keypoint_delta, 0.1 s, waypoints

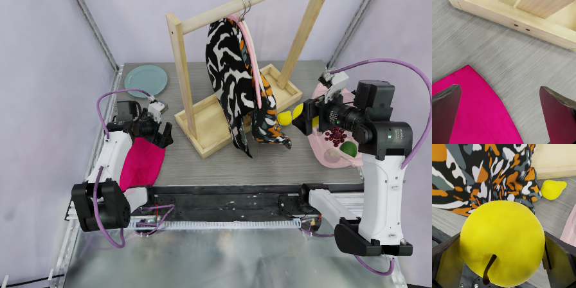R 263 563 387, -46 53 71, 86 6 51, 77. L -218 782 450, 50 70 51, 78 -12 -61, 85. Camera 902, -1 89 46, 100 1 0

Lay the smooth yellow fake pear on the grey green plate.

R473530459488472479397471463 L529467471536446484545499489
